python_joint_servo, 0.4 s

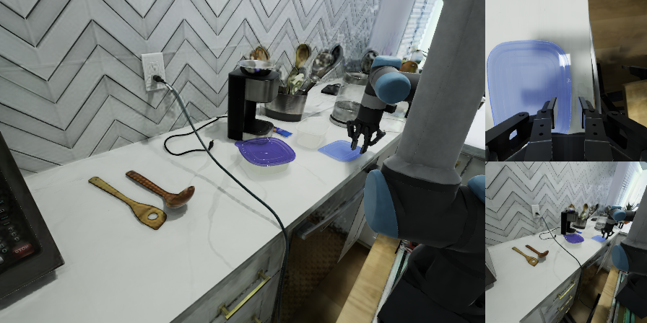R joints -239 -76 123 -137 -90 36, 356 -330 44, 0 0 -100, -100 9 0, 26. Camera 86 547 477, 58 -61 -54, -70 -71 5
arm.servo_j([-4.169, -1.332, 2.154, -2.388, -1.570, 0.635])
arm.gripper.move(0.026)

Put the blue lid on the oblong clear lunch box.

arm.servo_j([-4.168, -1.311, 2.159, -2.417, -1.571, 0.634])
